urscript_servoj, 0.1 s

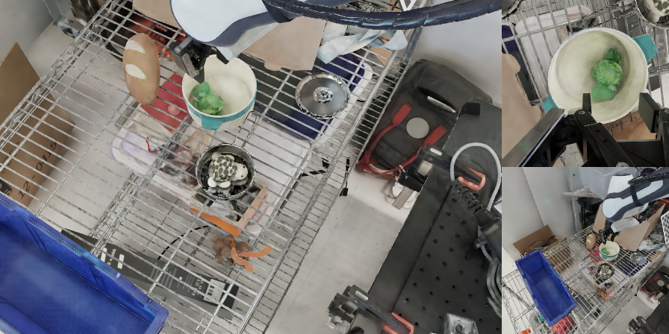R joints -5 49 1 -83 4 132 3, 724 -32 112, 1 9 -100, 17 98 9, 52. Camera 378 373 866, 23 -35 -91, -83 -55 0
servoj([-0.0871, 0.8584, 0.0255, -1.4487, 0.0782, 2.3088, 0.0547])
rq_move(106)

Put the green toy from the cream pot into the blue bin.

servoj([-0.1052, 0.9382, 0.0363, -1.4394, 0.1627, 2.4066, 0.1675])
rq_move(104)
